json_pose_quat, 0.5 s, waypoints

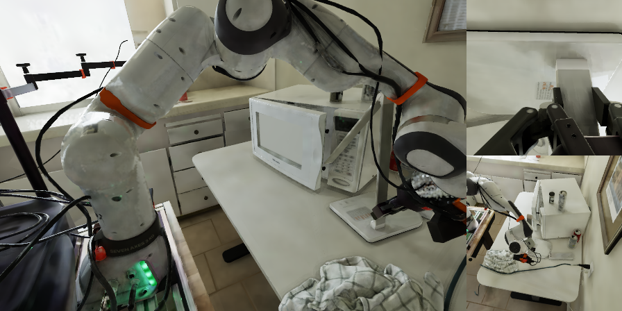R 619 -175 67, 8 54 -84, -99 15 1, 35. Camera 57 -472 518, 36 83 -42, 90 -43 -9
{"arm": {"position": [0.619, -0.175, 0.067], "rotation": [0.216, -0.625, 0.726, 0.190], "gripper": 0.035}}

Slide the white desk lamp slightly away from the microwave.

{"arm": {"position": [0.618, -0.186, 0.065], "rotation": [0.203, -0.683, 0.672, 0.203], "gripper": 0.000}}
